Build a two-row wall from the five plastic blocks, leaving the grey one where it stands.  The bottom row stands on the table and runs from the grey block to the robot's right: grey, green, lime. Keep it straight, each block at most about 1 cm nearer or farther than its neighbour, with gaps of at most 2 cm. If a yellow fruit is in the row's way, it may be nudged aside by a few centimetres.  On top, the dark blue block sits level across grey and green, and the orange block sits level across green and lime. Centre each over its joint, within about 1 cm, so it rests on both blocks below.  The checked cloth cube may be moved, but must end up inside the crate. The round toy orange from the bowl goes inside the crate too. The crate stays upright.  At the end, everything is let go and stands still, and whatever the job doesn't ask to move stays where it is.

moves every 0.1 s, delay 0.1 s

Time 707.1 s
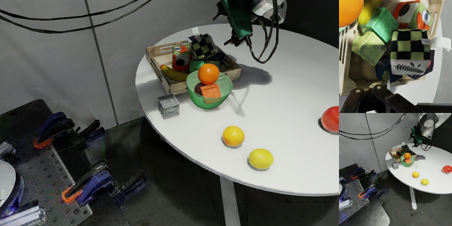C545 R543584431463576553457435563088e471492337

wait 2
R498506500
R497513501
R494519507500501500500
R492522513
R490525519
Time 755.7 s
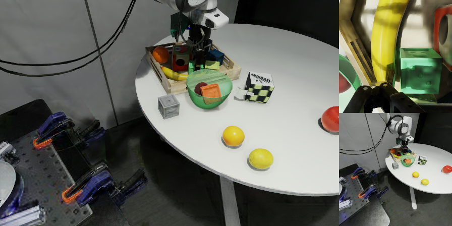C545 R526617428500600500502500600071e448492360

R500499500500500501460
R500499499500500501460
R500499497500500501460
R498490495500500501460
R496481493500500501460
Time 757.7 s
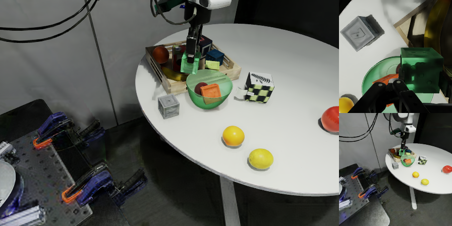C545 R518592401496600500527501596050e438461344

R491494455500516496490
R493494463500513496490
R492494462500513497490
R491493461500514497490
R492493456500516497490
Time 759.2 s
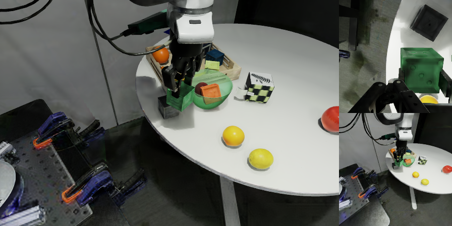C545 R508593359497600501565501576050e432447327

R520546508498514497490
R520537508497511496490
R521535507498508496490
R520532508498506496490
R519528507499505497490
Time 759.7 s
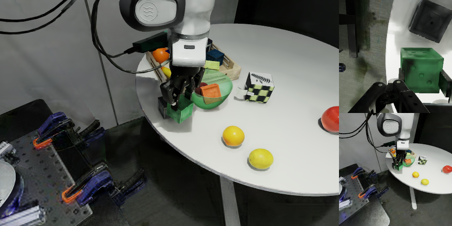C545 R508605360497600501573502568050e437453335

R517525507499504497490
R516522507500503497490
R515519507500502497490
R514516507500502497490
R515511506500501497490
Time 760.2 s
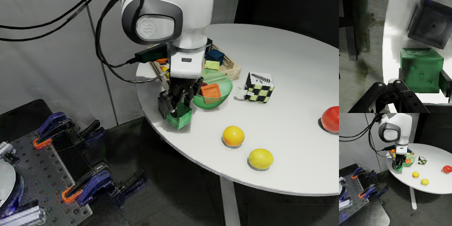C545 R508613361497600500575502566050e440458339

R514510505500501497490
R512509504500501497490
R510510503500501497490
R509511503500501497490
R510509502500500497490
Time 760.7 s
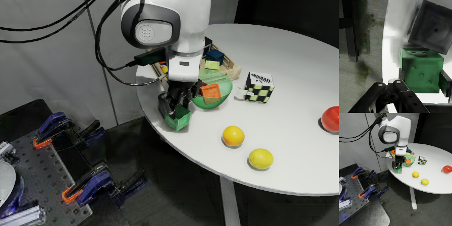C545 R507616362497600500575503566050e441460341

R512507502500500497490
R513505501500500497490
R514503501500501497490
R514503501500501497490
R513503502500501497490
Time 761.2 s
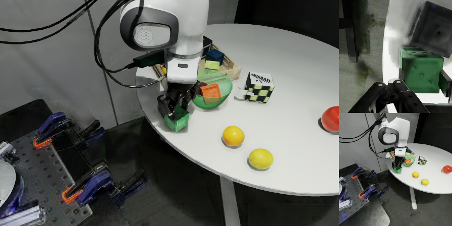C545 R507617362497600500575502566050e441461341

R512503502
R509503502
R505502502
R502502501
R500500501
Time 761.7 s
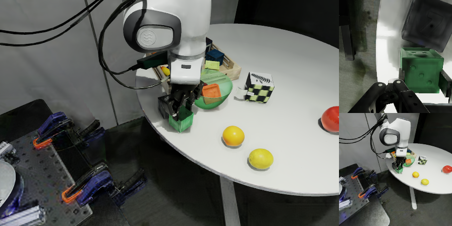C545 R510618362499600500576501565050e442462342

hold
hold
hold
R499499501500500500519
R499499501500500500519
R499500501500500500519
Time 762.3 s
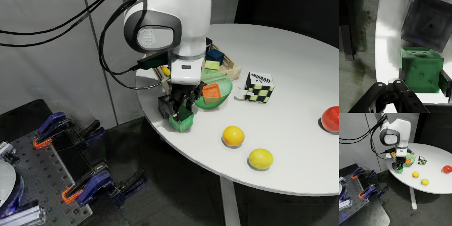C545 R510618362500600499576501565053e442462342

R499500500500500500512
R494487500
R488473499
R491453504500504500500
R493437508500508501500
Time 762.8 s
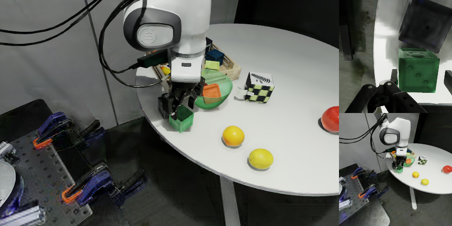C545 R511616364501600500576499565069e441461342

R500434518500515502500
R506439526500521503500
R511455531499521503500
R516470533498520503500
R519481533497518503500
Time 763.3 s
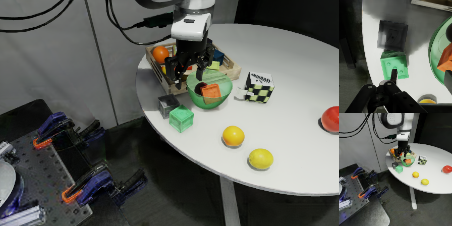C545 R515595374502600503587497550069e433453337

R515491521496513503500
R517499522495514502511
R518503526494515502511
R519504531495517502509
R521505537495518502500
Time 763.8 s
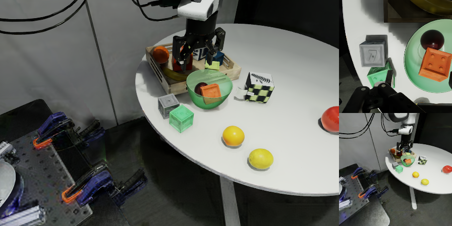C545 R521591386501600504594498534080e434456341

R522505541496518502500
R521505541496518502500
R521506542497518502500
R522507543497519502500
R522507541497518502500
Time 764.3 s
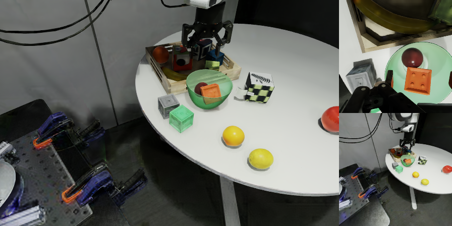C545 R528591401501600503599499513080e437466349

R524508541497519502500
R525509540497519502500
R524509538497518502500
R518508529497513502500
R515512524497510502500
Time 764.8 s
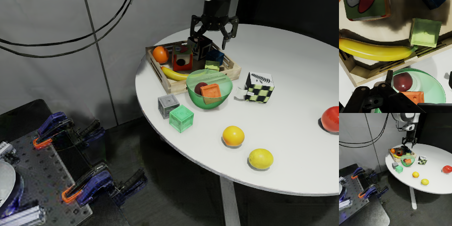C545 R535592416501600502600499493080e442478356

R511514520498508502500
R510514517498506502500
R508513515498505502500
R506511513498505502500
R505509511498505502500
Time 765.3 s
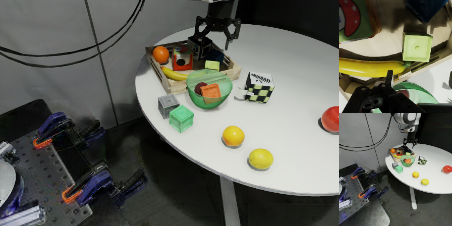C545 R540596423501600502599499486080e446487359

R504508510498504502500
R503507509498504502500
R502507509498504502500
R502506508499504502500
R500505505499503502500
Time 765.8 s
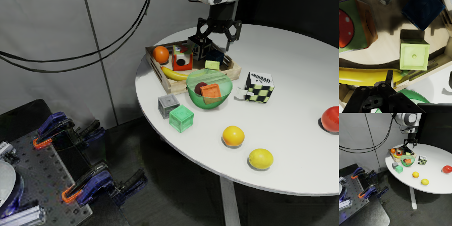C545 R541599426501600501599499483080e448492360

R499503503498503502500
R498502501498502502500
R498501501498502502500
R498500500498502502500
R497500500498502502500
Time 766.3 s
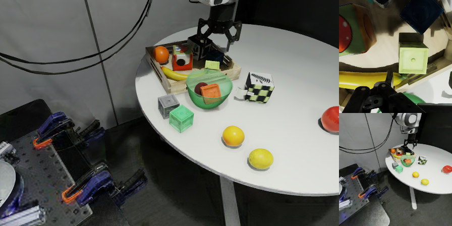C545 R542600427501600502599499483080e449494360

R498500500498502502500
hold
hold
hold
hold
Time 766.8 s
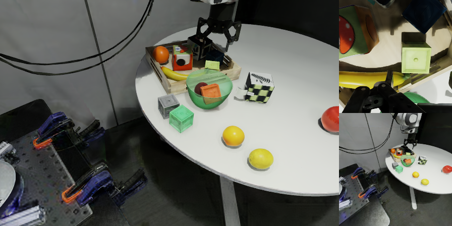C545 R541600427499600500598501481080e450496360

hold
hold
hold
R500499498
hold
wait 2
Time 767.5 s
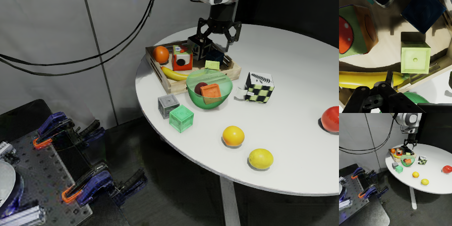C545 R542600427499600500598501481080e450497360

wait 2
R502509501500499500500
R505520503
R505531504
R505537505
R505531505501498499500
R506528506
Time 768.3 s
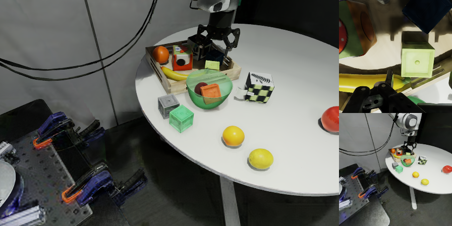C545 R541607426498600498598502481080e452500360

R506523508502499498500
R506520508503499498500
R506519508503500497500
R506517507503500497500
R505516507503500498500
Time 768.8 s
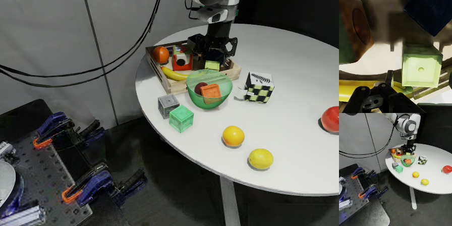C545 R541614426498600497598502482080e453505360

R505514507503500498500
R505513506503500498500
R504512505503500498500
R503512505503500498500
R503509505503500498500
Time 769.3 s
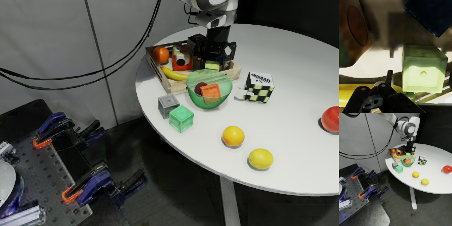C545 R541618425498600497598502482080e453507361

R503507506504500498500
R504506505503500498500
R503505505503500498500
R503505505503500498500
R503505505503500498500
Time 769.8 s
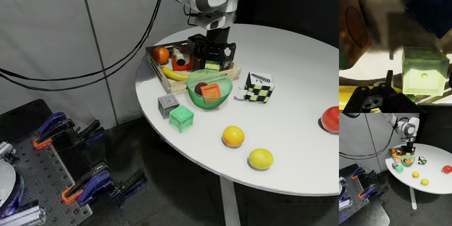C545 R541619426498600497598501483080e453508361

R502505503
R501504502
R500502501
hold
hold
